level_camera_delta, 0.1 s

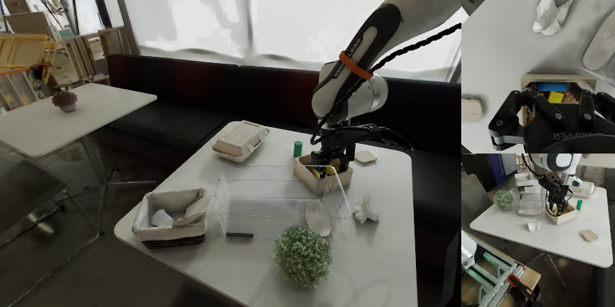R 287 530 624, 7 98 -18, -94 0 -33, 71. Camera 573, -4 56 83, 100 7 0

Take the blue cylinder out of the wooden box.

R498509502503499501501
